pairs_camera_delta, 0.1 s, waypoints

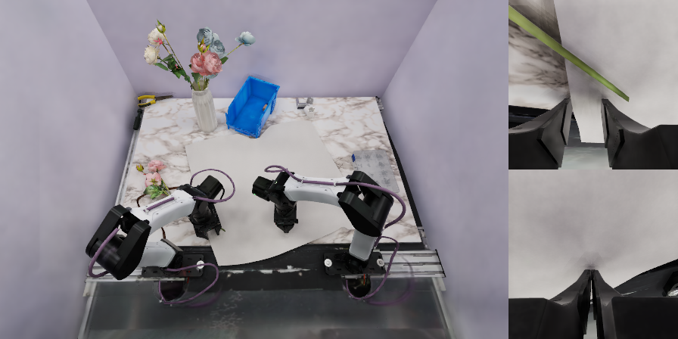R 114 209 962, 17 51 84, 98 0 -20, 0. L -153 226 967, 6 49 87, 93 -35 13, 32. Camera 970, 1 -49 -87

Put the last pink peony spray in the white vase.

R: position x=+0 y=+0 z=+0 rotation rx=+0.3 ry=-0.2 rz=+0.1 | L: position x=-23 y=+11 z=+3 rotation rx=-0.7 ry=-5.1 rz=+2.4 grip=-32
